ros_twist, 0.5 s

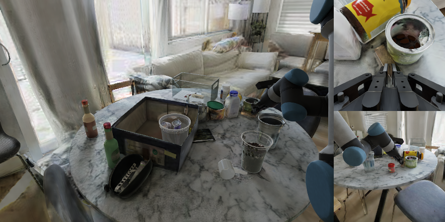R 570 -371 37, 58 -18 -80, -31 -95 -1, 7. Camera 107 520 520, 71 -53 -46, -61 -79 -3

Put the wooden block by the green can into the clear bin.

twist: {linear: {x: -0.016, y: -0.004, z: 0.010}, angular: {x: 0.00, y: 0.00, z: 0.01}}
gripper: {position: 0.007}
